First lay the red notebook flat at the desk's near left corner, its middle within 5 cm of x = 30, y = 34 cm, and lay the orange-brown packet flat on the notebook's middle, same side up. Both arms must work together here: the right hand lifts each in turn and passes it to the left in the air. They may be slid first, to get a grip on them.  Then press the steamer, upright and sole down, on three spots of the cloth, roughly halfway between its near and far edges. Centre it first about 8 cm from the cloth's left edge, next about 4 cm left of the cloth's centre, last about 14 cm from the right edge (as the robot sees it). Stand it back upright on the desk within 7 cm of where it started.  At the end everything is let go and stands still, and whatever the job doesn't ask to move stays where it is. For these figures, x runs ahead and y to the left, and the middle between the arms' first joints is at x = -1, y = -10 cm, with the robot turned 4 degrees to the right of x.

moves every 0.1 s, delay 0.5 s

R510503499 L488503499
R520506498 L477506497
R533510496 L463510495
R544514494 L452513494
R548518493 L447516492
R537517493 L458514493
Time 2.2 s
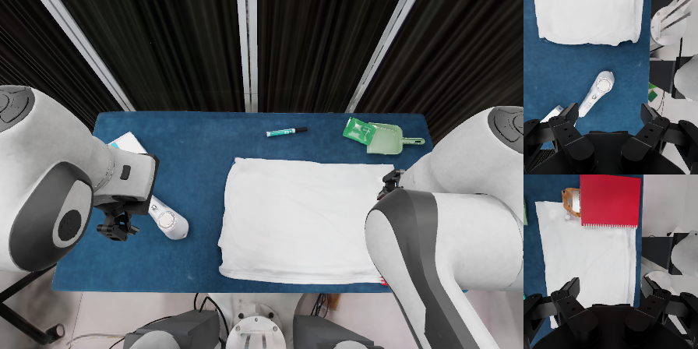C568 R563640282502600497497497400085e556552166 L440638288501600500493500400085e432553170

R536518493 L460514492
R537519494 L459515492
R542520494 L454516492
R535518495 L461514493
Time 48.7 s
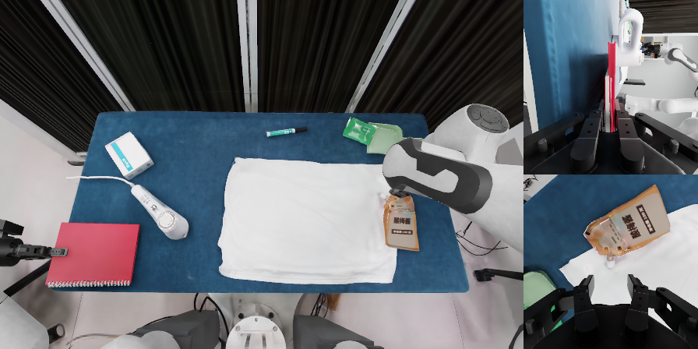C568 R598685318500600500444500417047e569550230 L365703274598521501521402501011e375601258

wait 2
R501514500500498500487 L499502500500501504519
R501528499500495500487 L499504500500501509519
R500542497500493500489 L499505500500501512519
R501554497499492500500 L500505499499501514511
R501557499499494500500 L502505498499501515500
R502556501499496500500 L502505498500500515500
R503547503499497500500 L500506497500500515500
R504538504 L498506497500500514500
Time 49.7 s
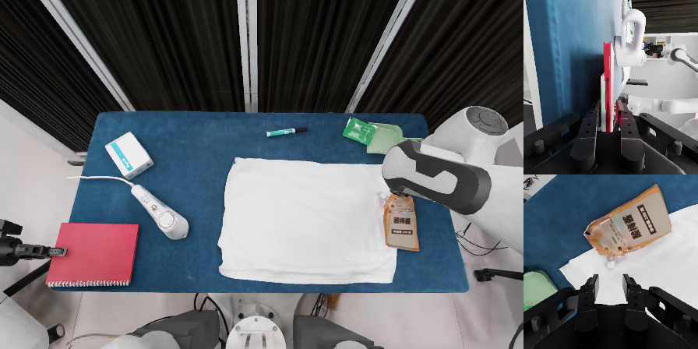C568 R598687317500600501446501416034e570551231 L364703274597525501525403500024e376600258

R505530505 L491504497501501510500
R506525506 L485503497501501506500
R506519507 L479504497501501503500
R506515507 L474506497
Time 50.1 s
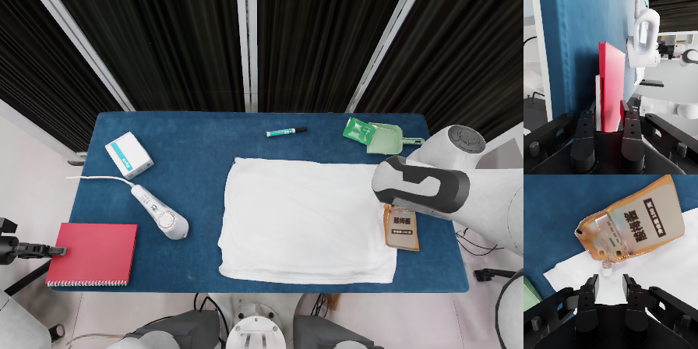C568 R597700316500600501449501414034e573555238 L363705275593538501538407501030e380593259

R507512507 L471500497
R507512507 L470495497
R506512507 L474482497499502500500
R506512507 L478473497
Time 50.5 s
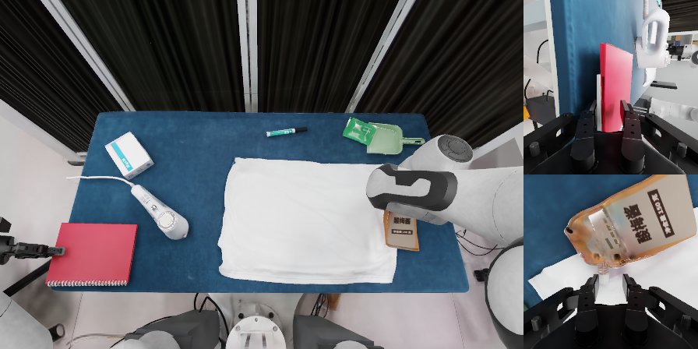C568 R597707315500600501449500414034e574558243 L361705274589546502546411502030e383589259

R506511506 L482468498498502501500
R504509505 L487475499
R502505503499499500466 L490476500
R499501502500500500466 L492479499
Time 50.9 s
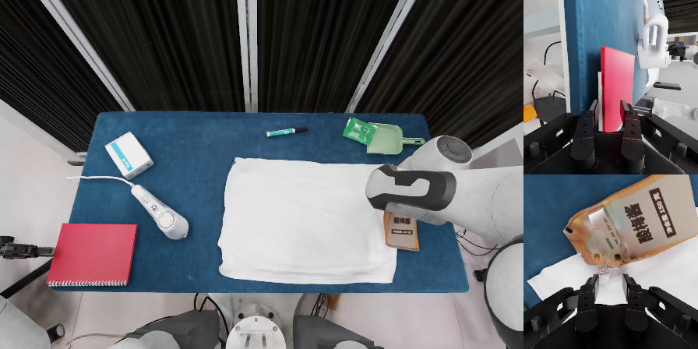C568 R597707315500600501449501414034e575558244 L354703274588548503548412500030e381589257

R498497501500500500469 L493481499
R497495498500500500483 L493484498
R497495498500500500483 L493487498
R497495498500500500483 L495491498
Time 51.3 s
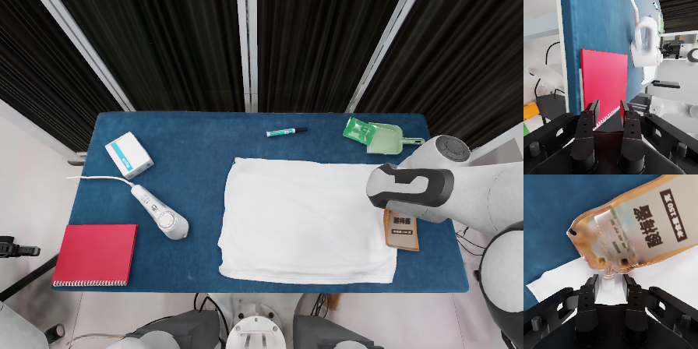C568 R599710316500600500451500413032e576560246 L349694274587549502549413500030e381587255

R498495498 L495493498498501500500
R498495498 L495493499
R498495498 L495492499
R498495498 L494490499
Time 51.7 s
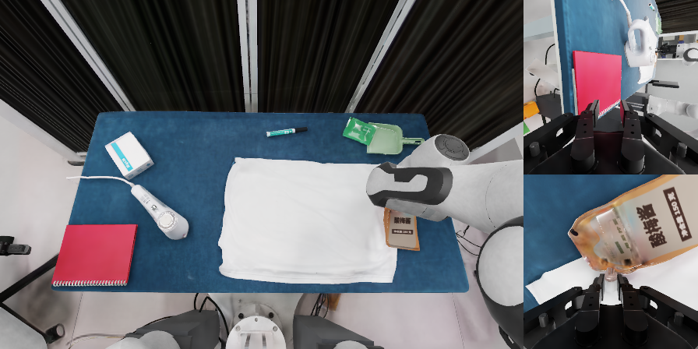C568 R599711317500600500451500413017e576561247 L348688274587550502550413500030e382584254

R499495497 L494491498
R499495497 L495494498
R499495497 L496497498
R499495497 L497500498
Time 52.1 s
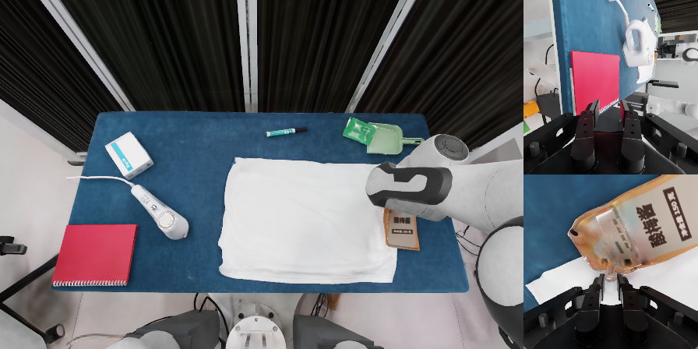C568 R599711317500600500451500413017e576561247 L347686274587550502550413500030e383583253

R499496497 L497501499
R499497496 L497501499
R499498496 L497501499
R499499496 L497502500
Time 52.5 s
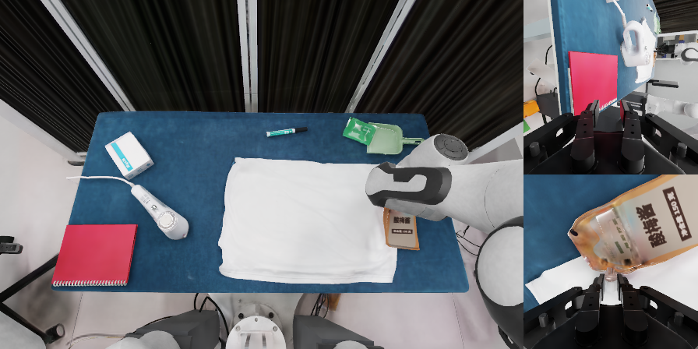C568 R598711317500600500451500413017e576561247 L347683274586550502550414500030e383582253

R499499497 L498503500
L499504501
L500504501
L500504500
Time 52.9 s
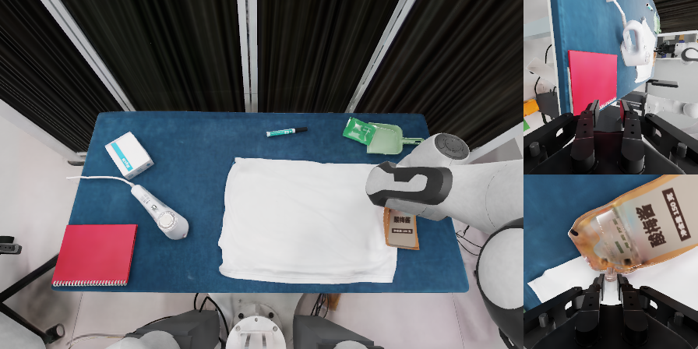C568 R598710317500600500451500413017e576561246 L346683274586550501550413500030e383581252

L500502500
hold
hold
hold
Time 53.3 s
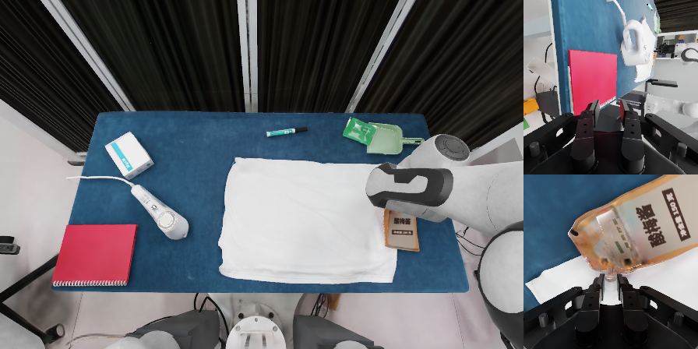C568 R598710316500600500451500413017e575560246 L346682274587550501550413501030e382582252

hold
hold
hold
R500490501
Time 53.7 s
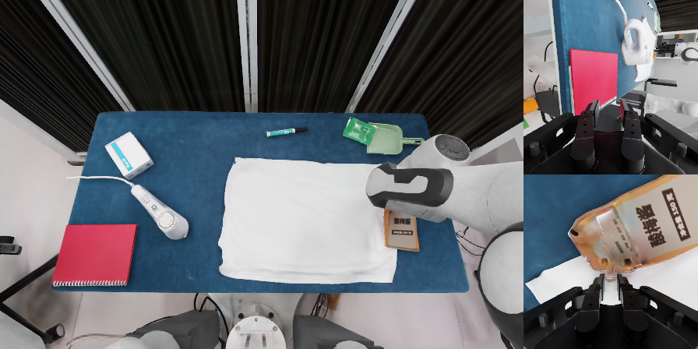C568 R598710316500600500451500413017e575560245 L346684274587550500550413501030e382583253

R500479501
R504469499500497500490
R507463497500494500490
R515472491501487500490
R522484485501480500490
R527496480501476501490
R530503478500474501490
R530505479500473501490
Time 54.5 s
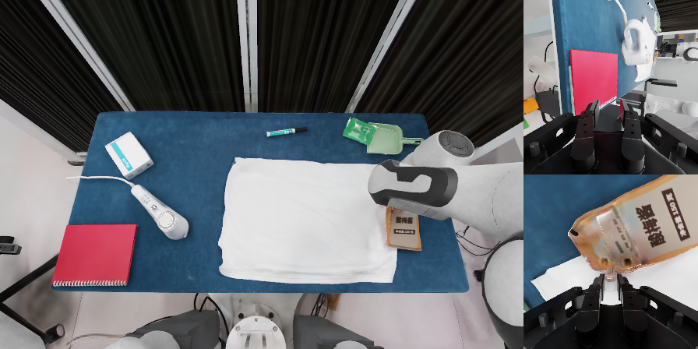C568 R598705316500600499452499413017e575558243 L346683274587550500550413501030e382583253

R528504482501473501490
R526503485501473501490
R526503486502472500490
R526503486502472500490
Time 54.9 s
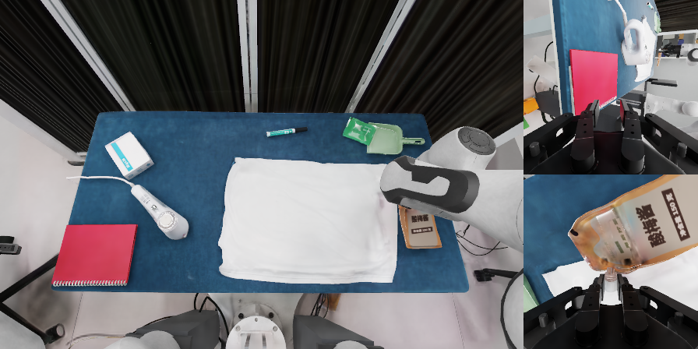C568 R604699313501600499468500405017e574555237 L346683274587550500550413501030e382583253

R527503485502472500490
R524507487502475500490
R521511490502478499490
R514517495502485499490
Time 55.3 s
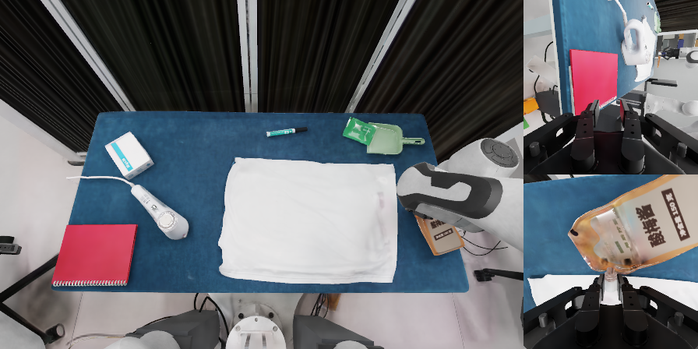C568 R613700306500600498493498400017e578555235 L346683274587550500550413501030e382583253

R507524500502490499490
R503526503501494499490
R503527505501495500490
R503526506501496500490
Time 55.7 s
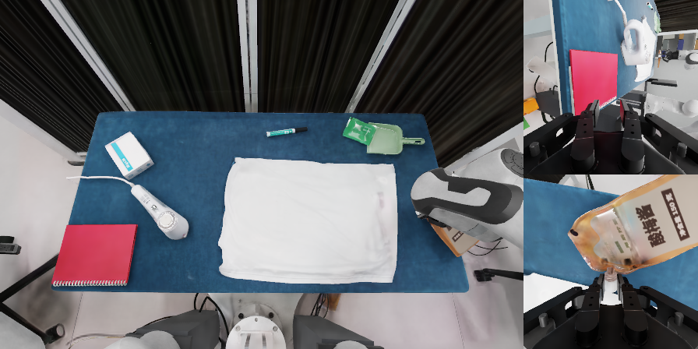C568 R620701301499600498518498402017e580555234 L346683274587550500550413501030e382583253

R504524507501496500490
R505519508502496499490
R506515508502496499490
R506512508502496499490
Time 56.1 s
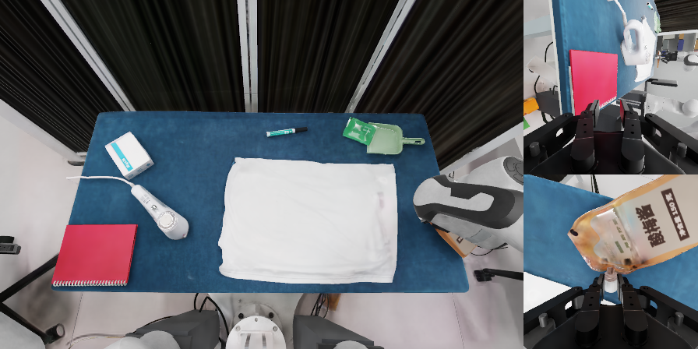C568 R622704299500600499525499403017e582555234 L346683274587550500550413501030e382583253

R506511508501497499490
R506510508501497499490
R506510508501497500490
R506510507501497500521
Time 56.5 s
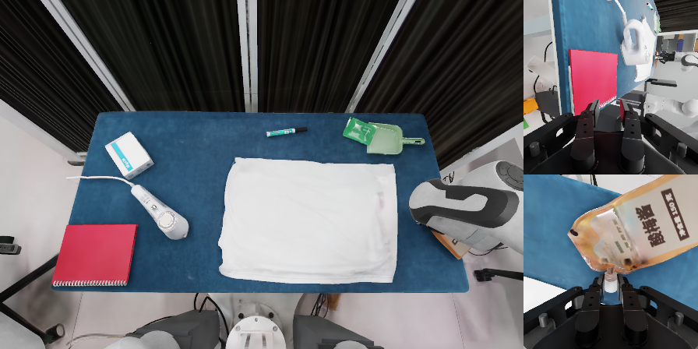C568 R621707299499600499526499403017e584557236 L346683274587550500550413501030e382583253

R505508506501498500521
R504506504500499500521
R502503502500500500512
hold
